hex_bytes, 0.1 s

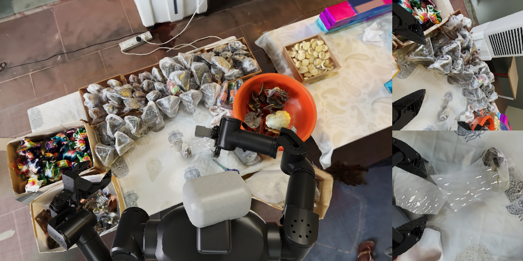R 92 1381 345, -10 100 2, 17 0 99, 83. L -406 1142 206, 30 59 75, 93 2 -38, 92. Camera 1381, -1 96 30, 100 1 0

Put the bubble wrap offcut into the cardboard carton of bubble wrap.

8028047F2800800800539800800800800800800000
